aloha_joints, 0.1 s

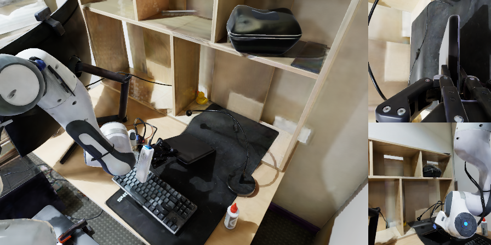R joints 38 24 -29 -138 -127 135 67, 582 -36 123, 77 -51 -40, -44 4 -90, 15. Camera 66 -426 886, 61 41 -68, 55 -83 0
[0.666, 0.423, -0.498, -2.414, -2.222, 2.360, 1.174, 0.17]

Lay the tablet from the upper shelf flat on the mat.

[0.661, 0.423, -0.490, -2.426, -2.215, 2.353, 1.182, 0.00]
